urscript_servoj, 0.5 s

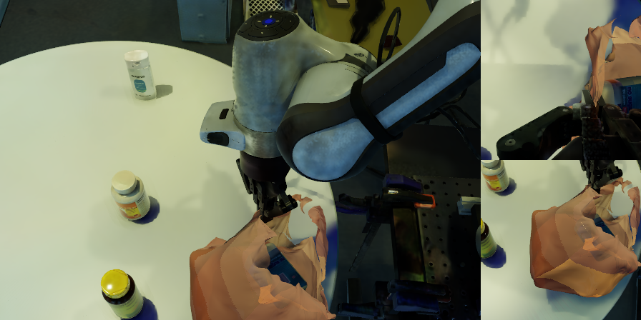R joints -1 2 1 -142 15 140 -49, 461 28 91, -4 21 -98, -59 78 19, 6. Camera 473 395 815, 4 -54 -84, -100 -7 0
servoj([-0.0262, 0.0391, 0.0112, -2.4794, 0.2669, 2.4361, -0.8536])
rq_move(237)

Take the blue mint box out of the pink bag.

servoj([0.1027, 0.2290, 0.0394, -2.1474, -0.0988, 2.1147, -0.4056])
rq_move(255)
